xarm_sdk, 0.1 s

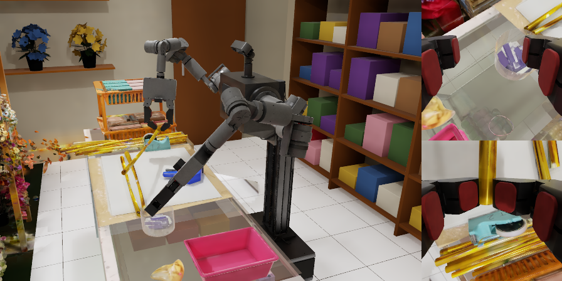R 502 -244 157, 14 13 -98, 94 -33 9, 2. L 674 557 167, 50 -41 -76, -64 -77 0, 106. Base. Head 0 50. Camera 913 1746 832, -32 -88 -34, -94 34 0
right.set_servo_cartesian([501.7, -244.3, 157.3, 174.7, -9.6, 71.5])
right.set_gripper_position(20)
left.set_servo_cartesian([674.5, 556.6, 167.0, -179.8, -40.2, -39.7])
left.set_gripper_position(850)
base.move(0.0, 0.0, 0.0)
head.move(0.0, 50.0)

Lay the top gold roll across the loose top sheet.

right.set_servo_cartesian([536.5, -246.3, 127.1, 172.7, -9.9, 77.3])
right.set_gripper_position(0)
left.set_servo_cartesian([674.6, 556.6, 166.9, -179.7, -40.3, -39.7])
head.move(0.0, 49.8)
